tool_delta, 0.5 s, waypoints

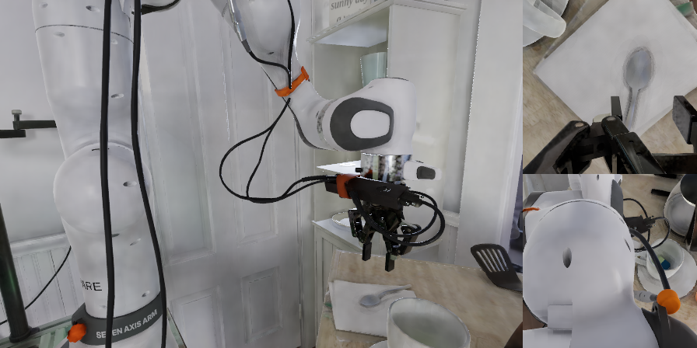R 222 291 477, -5 100 -4, -56 1 83, 46. Camera 390, -1 21 98, 100 4 0

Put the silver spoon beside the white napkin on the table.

R461501530499493514490
